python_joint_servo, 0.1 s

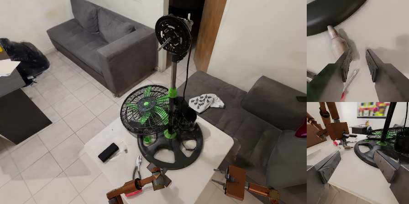R joints 125 -60 -70 -107 101 71 -59, 598 -273 177, 30 93 -21, 95 -30 1, 50. L joints 11 103 -48 -93 -21 120 -35, 591 33 56, 14 -11 -98, -61 -79 0, 21. Base. Head 0 60. Camera 297 36 1187, 63 7 -78, 9 -100 -2
right.servo_j([2.187, -1.051, -1.216, -1.866, 1.761, 1.238, -1.035])
right.gripper.move(0.050)
left.servo_j([0.188, 1.800, -0.833, -1.625, -0.365, 2.097, -0.611])
left.gripper.move(0.021)
base.move(0.000, 0.000, 0.000)
head.move(0.000, 1.049)

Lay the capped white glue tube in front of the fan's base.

right.gripper.move(0.051)
left.servo_j([0.188, 1.802, -0.843, -1.625, -0.352, 2.111, -0.645])
left.gripper.move(0.052)
head.move(0.000, 1.047)
